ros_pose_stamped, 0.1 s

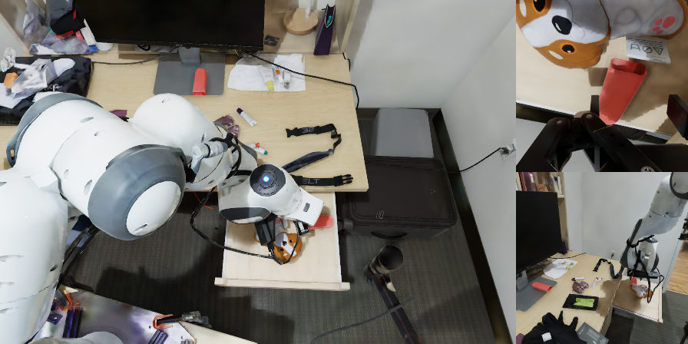R 476 -370 7, 18 -28 -94, 84 54 0, 66. Camera 136 -326 928, 43 11 -89, 25 -97 0
pose: {position: {x: 0.4763, y: -0.3696, z: 0.0069}, orientation: {x: 0.471, y: 0.866, z: -0.082, w: 0.147}}
gripper: {position: 0.0655}

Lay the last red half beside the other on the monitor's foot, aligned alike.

pose: {position: {x: 0.4779, y: -0.3734, z: -0.0002}, orientation: {x: 0.490, y: 0.854, z: -0.087, w: 0.149}}
gripper: {position: 0.0661}
